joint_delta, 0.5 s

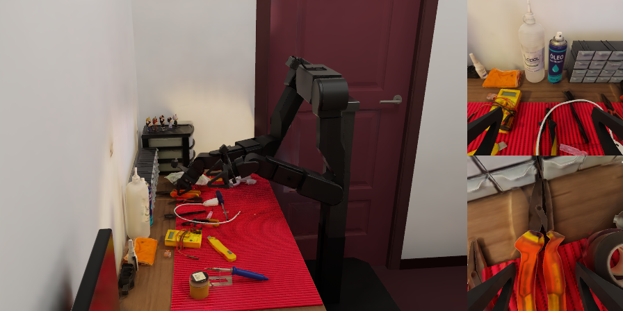R joints -29 -10 21 -57 -4 -39 53, 555 -68 29, 53 -14 -84, -27 -96 -1, 66. L joints -1 -4 1 114 5 1 -42, 444 219 199, 94 -1 -34, 0 -100 1, 99. Camera 514 1786 862, -9 -93 -34, -99 10 0

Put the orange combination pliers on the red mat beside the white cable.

R497507524513472494488501
